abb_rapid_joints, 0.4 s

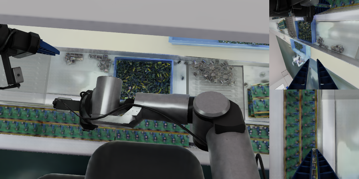R joints -65 -11 82 -80 123 -57 87, 258 156 25, 0 35 -94, 100 1 0, 9. L joints -45 69 -42 -71 -54 -74 93, 406 239 194, 1 -71 -70, 0 70 -71, 18. Camera 129 -16 1127, 20 2 -98, 8 -100 0
T_ROB_R: MoveAbsJ [-65.2,-11.5,81.8,-80.1,123.4,-57.3,86.9], vmax, fine, tool0;
T_ROB_R: g_MoveTo 8.7;
T_ROB_L: MoveAbsJ [-44.8,68.9,-42.4,-71.0,-54.0,-74.1,93.2], vmax, fine, tool0;
T_ROB_L: g_MoveTo 18.1;

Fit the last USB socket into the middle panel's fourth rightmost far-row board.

T_ROB_R: MoveAbsJ [-64.6,-10.6,82.3,-78.1,123.5,-56.2,85.9], vmax, fine, tool0;
T_ROB_R: g_MoveTo 0.0;
T_ROB_L: g_MoveTo 17.7;
